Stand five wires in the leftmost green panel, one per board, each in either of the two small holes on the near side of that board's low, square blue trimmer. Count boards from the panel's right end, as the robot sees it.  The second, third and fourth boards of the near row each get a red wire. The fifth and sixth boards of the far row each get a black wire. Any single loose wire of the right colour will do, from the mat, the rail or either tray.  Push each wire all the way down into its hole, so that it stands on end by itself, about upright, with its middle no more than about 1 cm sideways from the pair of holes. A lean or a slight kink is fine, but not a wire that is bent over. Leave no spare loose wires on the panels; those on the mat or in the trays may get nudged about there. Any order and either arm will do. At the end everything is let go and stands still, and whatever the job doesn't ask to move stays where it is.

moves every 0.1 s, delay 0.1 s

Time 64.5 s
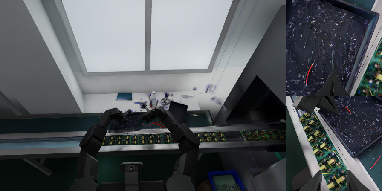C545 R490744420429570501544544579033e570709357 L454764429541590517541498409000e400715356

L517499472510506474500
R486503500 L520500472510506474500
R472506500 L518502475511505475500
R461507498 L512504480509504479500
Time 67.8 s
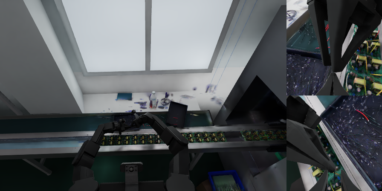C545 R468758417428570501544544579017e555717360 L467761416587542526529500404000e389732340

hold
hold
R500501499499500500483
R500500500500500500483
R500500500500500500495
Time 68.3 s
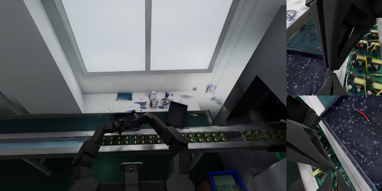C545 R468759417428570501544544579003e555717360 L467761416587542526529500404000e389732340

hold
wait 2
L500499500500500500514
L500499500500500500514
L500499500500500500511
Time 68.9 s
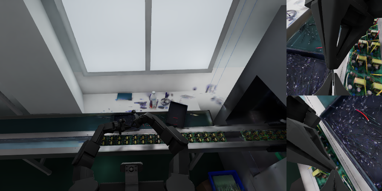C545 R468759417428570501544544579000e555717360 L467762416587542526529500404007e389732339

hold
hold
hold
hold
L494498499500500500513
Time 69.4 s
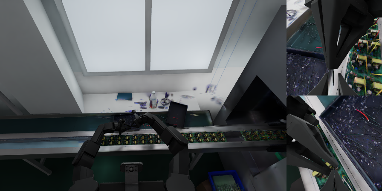C545 R468759417428570501544544579000e555717360 L467762416587542526529500404013e389732339

L488497497500500500513
L483495496501500499511
L478496496501499500505
L485497498
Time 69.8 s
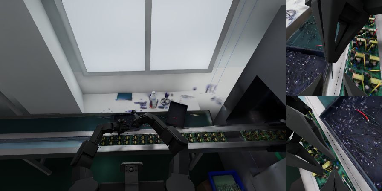C545 R468759417428570501544544579000e555717360 L463761415587542526528500404027e387732338

L495497499
L501497499
L501497499
L501497499
L501497499
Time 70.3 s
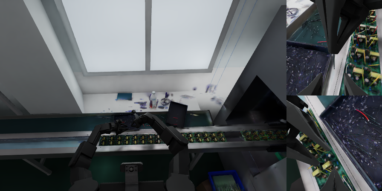C545 R468759417428570501544544579000e555717360 L461761414587542527529501404028e385732337

L500498499
hold
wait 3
R499500500499506494500 L483495498499494501500
R497500499498513489500 L468490496498488502500
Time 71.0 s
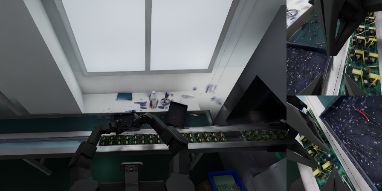C545 R469759418430571502547544576000e555717360 L460760414587542528530500405028e383732335

R484496491499515484500 L445493493499484504500
R476495489499519481500 L436493493499481503500
R462493485499518481500 L433497496499479503500
R452491483499517481500 L434501498499479504500
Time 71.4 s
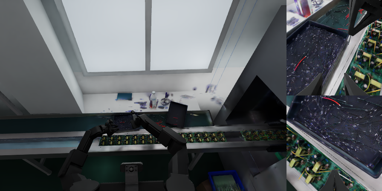C545 R466764416460590517583528549000e546716362 L434758413572547550558498418028e371733320

R456492487500518481500 L446504501498479504505
R465497490500519480500 L456505502498479503505
R479509493500515484500 L478502500499484502500
R488515496501510489500 L492501498499489502500
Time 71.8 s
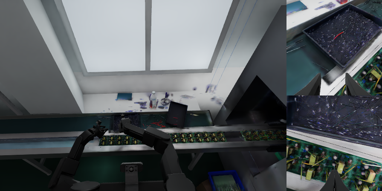C545 R452765409487597520596507527000e526713365 L415760414554552567578498438032e364733309

R499519497500506494500 L501498499501495502500
R504522497500502498500 L504498500e505507498
R504520495 L503500501
R503515496e500502499 L504501501
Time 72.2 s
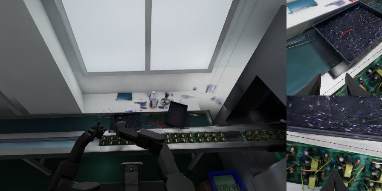C545 R450773406495598521598501521000e517714363 L413759413547553571583500445032e364735306

R503504501e500495502 L506503500
R504498503 L505503500
R503492508 L504503500
R503492508 L502501500
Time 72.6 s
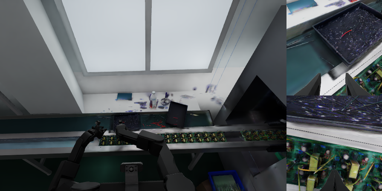C545 R450776403495598519598501521000e517716363 L414760413548553571583500444032e365735306

R503492508
R503492508
R503494507
R502498504
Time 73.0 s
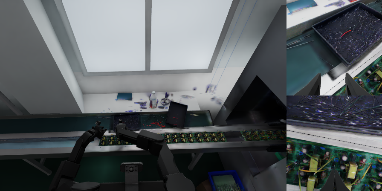C545 R450775405495598521598501521000e517715363 L414760413548553571583500444033e365736306

R502499502
R502500502
R502500502
R502500501
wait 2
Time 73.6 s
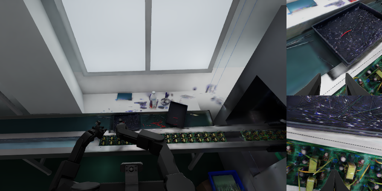C545 R451775405495598521598500521000e517715363 L414760413548553571583500444033e365736306

hold
hold
R500502499500501500500
R501505499
R501508497500501500500
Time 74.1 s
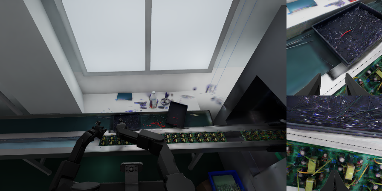C545 R451774406495597522598500520000e517715363 L414760413548553570583500444033e365736306

R501510495499502500500
R501512493
R501514491498502500500
R501514491
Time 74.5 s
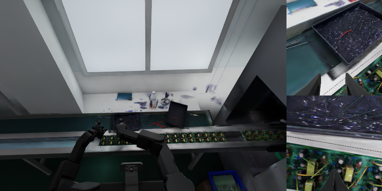C545 R451775406496597524598500518000e517715363 L414760413548553570583500444033e365736306

R500513492
R499510493
R500509494
R500508494
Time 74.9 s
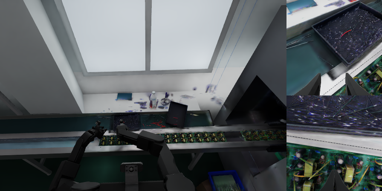C545 R451777406496597524598500518000e517717362 L414760413548553570583500444033e365736306

R500508494
R500508494
R500508494
R500506496
R500503498
hold
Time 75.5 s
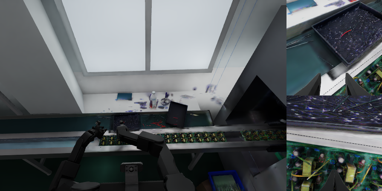C545 R452779404496597522598500518000e517717362 L414760413548553570583500444033e365736306

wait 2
R500501499500501500500
R500502499
R499503498
R499502498
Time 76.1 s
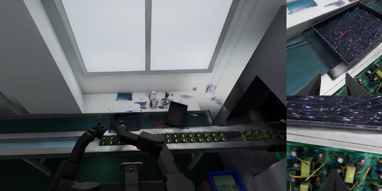C545 R452779404496597522599500517000e517718362 L414760413548553570583500444033e365736306

R499501499
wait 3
R500501500
R500502499500501500500
R500503498
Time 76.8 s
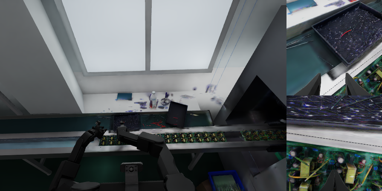C545 R452780404496597522599500517000e518718362 L414760413548553570583500444033e365736306

R500503498
R499502499
hold
hold
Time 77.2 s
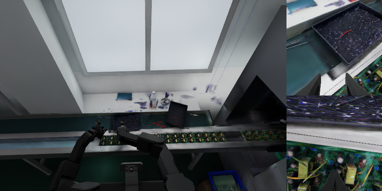C545 R452781403497597522599500516000e518719361 L414760413548553570583500444033e365736306

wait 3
R499501500501500500500
hold
R500502498
hold
hold
R499501498
R499501498
R499501499
R499500499500499500515 L504499501497503500500
R499500499500499500515 L508498501494505500500
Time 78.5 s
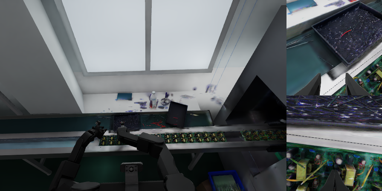C545 R453781404497597523599499515002e518720361 L414760413548554569582500443033e365735307

R500494499500500500512 L516491506492507498500
R499487500 L522486511491509498500
R498475502 L526484513492508499500
R499467505 L526486512493507499500
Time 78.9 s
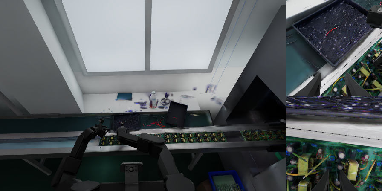C545 R452780400497598519599500515014e518718362 L423757413557562554574490434033e368734315

R510462515503496500505 L528488510493507499500
R520466521502495499505 L527488510492507500500
R533477526501497498507 L523487510494506499500
R535484526500497499505e529476510 L518488510496504499500
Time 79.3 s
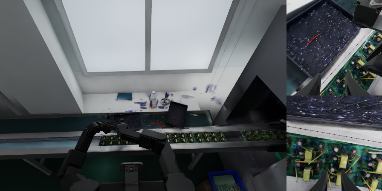C545 R457769406496598520598500521019e524712365 L435753415563566541566482427033e373732324

R535487524e529477508 L514492508495503499500
R528486522502499498500 L510494507497502499500
R526489520500498499505 L511492508497502500500
R528494520499497500505 L512492507495504500500
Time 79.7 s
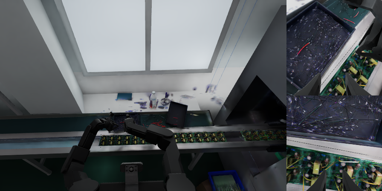C545 R466768411495598519597500524022e532707367 L440752415565568535563478426033e376731329

R539495526 L517489509495504499500
R535493525500503499500 L512491509497502499500
R530493524500501500505 L511492507496503499500
R528495524500499500505 L511493506493505500500
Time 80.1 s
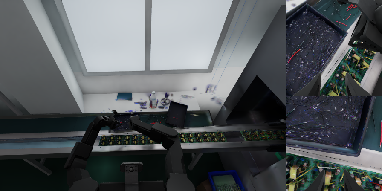C545 R476769418495599516596500529026e540705367 L446750416567570525558472423033e380729336

R536498527500500500500e516486502 L515490509494505500500
R534497524e514485502 L513490509497503500500
R531497522501502498500 L507494507496503500500e502481515
R521501516 L502497505495503500500e498478514
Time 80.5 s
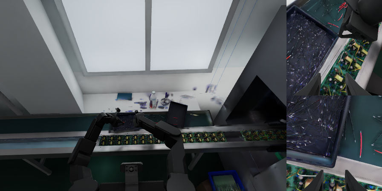C545 R485771424494599515595501530028e543704367 L452747417569570517552467421033e384726340

R520504515500500499500 L497497508497502502500
R519504513 L495495507497501500500
R519503511 L496497506497500501500
R515503508500501499506 L497496506498500501500e497481509
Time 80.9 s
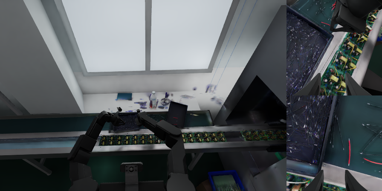C545 R489773428494599515595501532028e543703367 L453747417570571510549463421033e384722344

R511503506500501499506 L500494506498501500500e496479510
R509505505 L493497506499501503500
R508506504 L488497508
R506508502 L489499506498499501500
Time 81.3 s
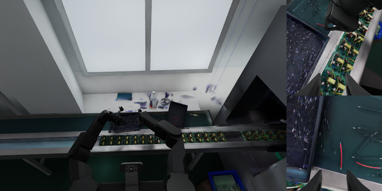C545 R492774430495599515595500532033e544703367 L456746417570571506546462420033e385718347

R504507501 L491497506e495483505
R503504501 L492496507e495484505
R502500501 L490496505
L494499502
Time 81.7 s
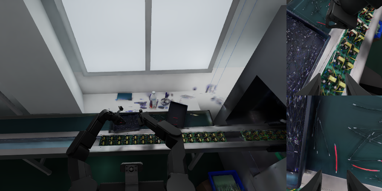C545 R494777430495599515595500531033e544704367 L455746418569572505546461420033e384715348

L498500501
hold
hold
R501498502
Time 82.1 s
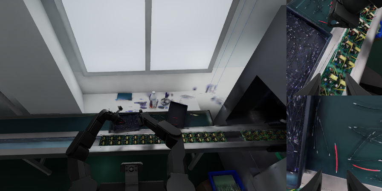C545 R494777430495599515595500531033e544704367 L454746418569572505547461421033e384714348

R501498502
hold
hold
hold
hold
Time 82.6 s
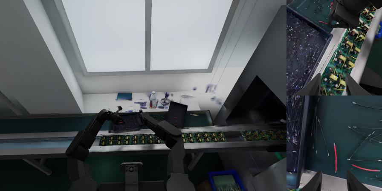C545 R494777430495599514595500531033e544704367 L454746418570571505547461421033e384714348

hold
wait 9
R500503501500501500486
R501506501500501500486
R500506500499501500492
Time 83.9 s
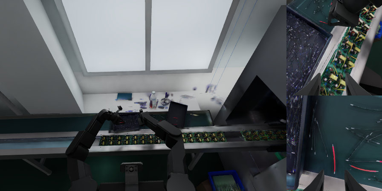C545 R495777431496599515595499530023e544704367 L454746418570572505547461421033e384714348

R497507498499500501496
R496510497
R495509496
R495510495
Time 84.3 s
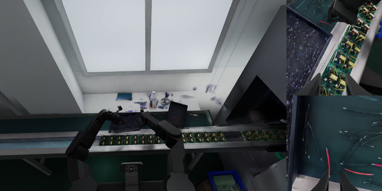C545 R496778432496599516596499530014e543704367 L454746418570572505547461421033e384714348

R493512494
R493512493
R494511493
R494509493
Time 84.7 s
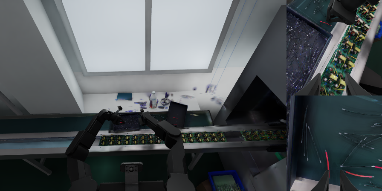C545 R496779433496599516596499530014e543704367 L454746418570572505547461421033e384714348

R494508494
R494508493
R494508493
R495507494
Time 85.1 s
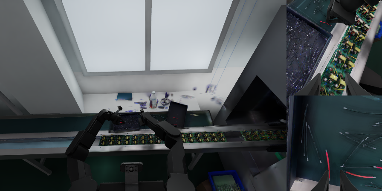C545 R496780432496599515596500530014e542705367 L454746418570572505547461421033e384714348

R496503497
R498500499
hold
hold
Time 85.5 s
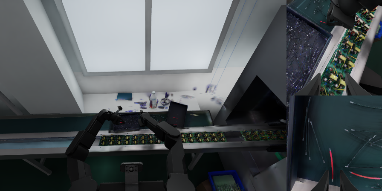C545 R495781431495599515595500530014e542706367 L454746418570572505547461421033e384714348

hold
R499501499
R498503499
R499506497
R499509496
R500509496
R500509496
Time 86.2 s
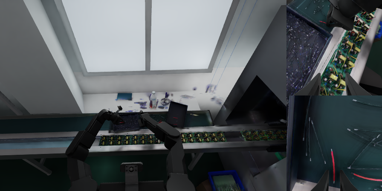C545 R495782431495599515595500530014e542707367 L454746418570572505547461421033e384714348

R500509496
R500508496
R500508496
R500508496
R500508496
R500508496
R500509496
R500509496
R500508496499500500486
R500508496499500500486
R504508497
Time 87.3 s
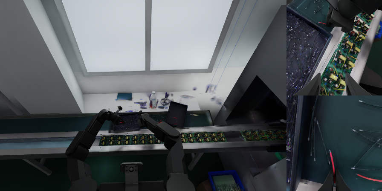C545 R493782430494599515595501531002e542707367 L454746418570572505547461421033e384714348

R506508498
R506508498
R506508498
R506505499
R506502500
R506495500
R506487501
R500478501
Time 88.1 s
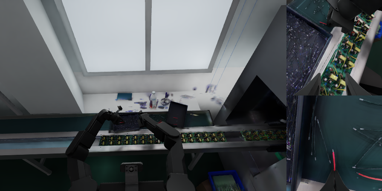C545 R493782429495599514595501530000e542706367 L454746418570572505547461421033e384714348

R497472502
R501474507
R505482509
R509491507
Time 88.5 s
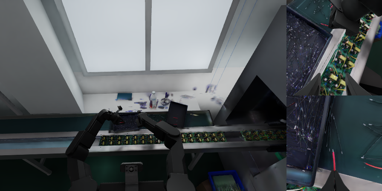C545 R490777428494599513595501532000e542705367 L454746418570572505547461421033e384714348

R510492506
R509492506
R510492506
R507492506
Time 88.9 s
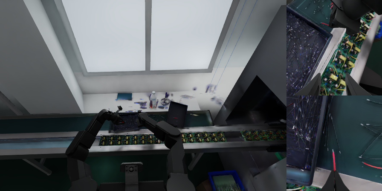C545 R491777428495599513595501531000e542704367 L454746418570572505547461421033e384714348

R503494504
R499497501
hold
hold
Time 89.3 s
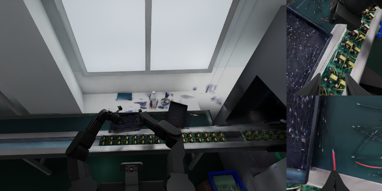C545 R492775429495599514595501530000e545703367 L454746418570572505547461421033e384714348

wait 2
R500492500504495504500
R499484499508490508500
R502481494512485513500
R501483490515480517500
R499491482515478518500 Le497491502
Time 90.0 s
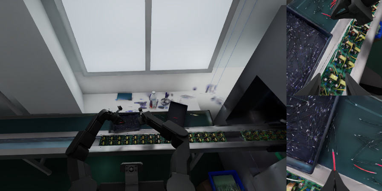C545 R491767431477593527588508547000e556703365 L454746418570572505547461421033e383714348

R500502476514479517500 Le497489503
R499507474514479517500 L514502501
R500506477515479516500 L534503500499500500500
R502507481514480516500 L551504497
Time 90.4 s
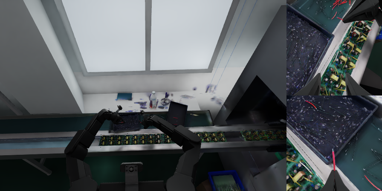C545 R489762424442574534563515576000e572707357 L454746419569572507549460422033e384712349

R502508483514481516500e511518486 L560503495499505499500
R505511491512486512500e503516491 L557502495499504499500
R506512495509489511500 L551501499
R504508499506492507500 L535508498
